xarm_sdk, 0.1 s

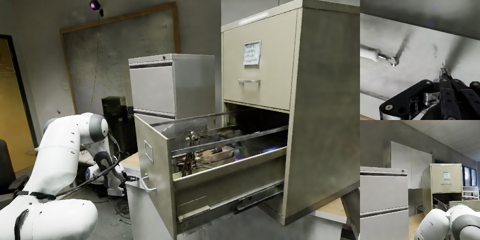R 643 343 -83, 86 -14 -48, 1 97 -26, 0. Camera -168 -551 589, 81 54 -24, 54 -84 -5
arm.set_servo_cartesian([642.6, 342.9, -83.0, -151.6, 56.6, -156.6])
arm.set_gripper_position(0)

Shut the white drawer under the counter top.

arm.set_servo_cartesian([665.2, 346.6, -90.9, -150.7, 55.6, -155.0])
